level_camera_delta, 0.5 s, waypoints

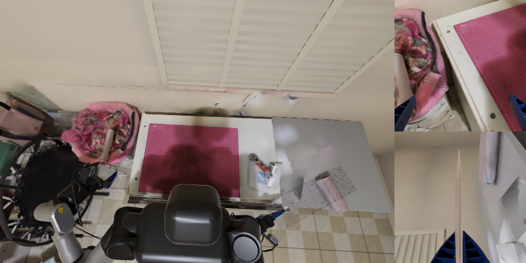R 446 1050 20, 91 1 43, -3 100 3, 4. L -436 948 211, 35 59 73, 91 -1 -42, 102. Camera 1178, 1 92 40, 100 -1 0

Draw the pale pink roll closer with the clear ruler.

R490497497504486491496 L500500500500500500501
